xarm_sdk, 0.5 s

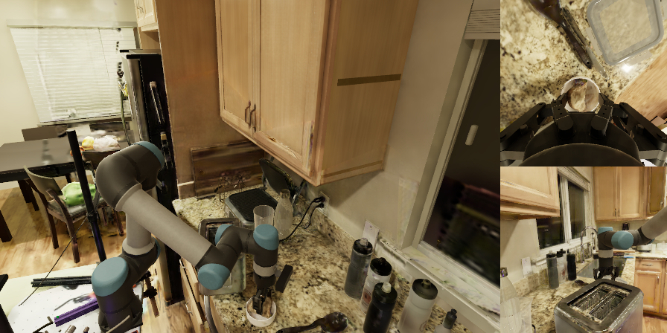R 458 -262 98, -1 0 -100, -79 -62 0, 66. Camera 127 -846 919, 39 82 -42, 90 -43 0
arm.set_servo_cartesian([457.8, -262.3, 98.1, 179.7, 0.1, -51.7])
arm.set_gripper_position(662)

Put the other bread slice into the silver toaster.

arm.set_servo_cartesian([452.5, -266.8, 100.5, 179.7, 0.1, -51.7])
arm.set_gripper_position(660)
